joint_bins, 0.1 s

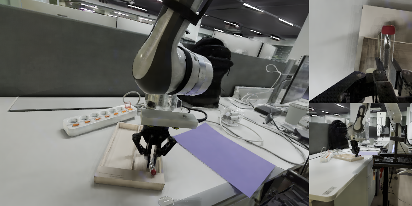R joints 3 21 11 -147 9 157 23, 370 114 27, -22 7 -97, 32 95 0, 14. Camera 67 318 359, 80 -47 -36, -44 -88 17

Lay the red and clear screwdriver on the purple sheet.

128 127 128 128 128 127 128 0
